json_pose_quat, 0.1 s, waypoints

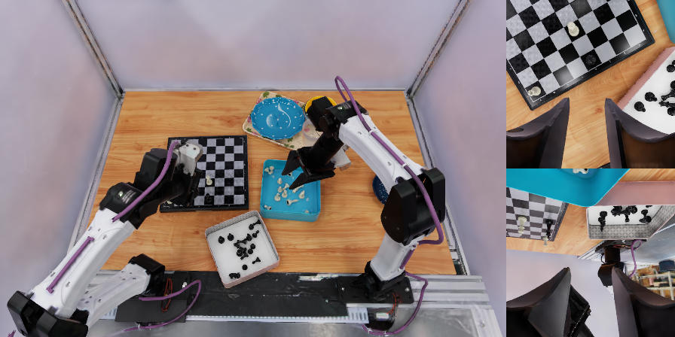R 253 -74 186, -17 38 -91, -92 -39 1, 41. L 219 197 188, 63 -31 -71, -45 -89 -1, 34. Camera -169 11 958, 51 2 -86, 2 -100 -2
{"right": {"position": [0.253, -0.074, 0.186], "rotation": [0.116, -0.814, 0.540, 0.180], "gripper": 0.041}, "left": {"position": [0.219, 0.197, 0.188], "rotation": [0.084, 0.900, -0.215, 0.369], "gripper": 0.034}}

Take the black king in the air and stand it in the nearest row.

{"done": true}
